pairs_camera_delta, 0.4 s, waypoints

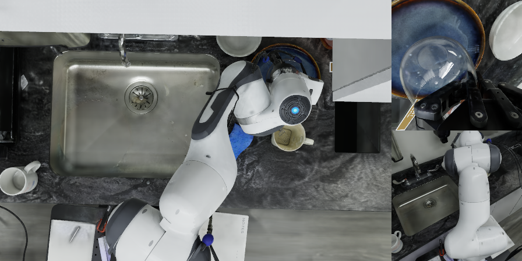R 242 -194 1264, 7 -43 90, -52 -79 -34, 8. Camera 1509, 0 -4 -100

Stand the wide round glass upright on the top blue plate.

position x=+0 y=-1 z=+0 rotation rx=+0.0 ry=-0.1 rz=-0.1 grip=+24
